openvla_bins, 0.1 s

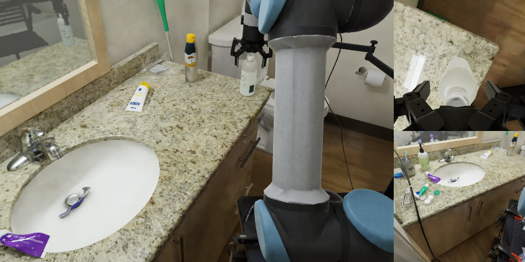R 195 -242 1137, 0 79 62, 99 7 -10, 85. Camera 631, 0 -79 -62

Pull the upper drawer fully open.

128 122 124 128 128 128 255
